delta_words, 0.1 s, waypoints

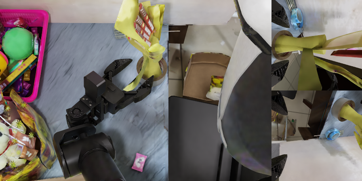R 295 864 493, -59 62 52, 8 -59 80, 92. L 20 882 410, 67 22 71, 74 -10 -66, 78. Camera 967, 0 93 36, 100 0 0

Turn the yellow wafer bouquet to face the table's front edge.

R right 0 tipnear 1 L left 8 up 4 near 8 cw 1 close 1
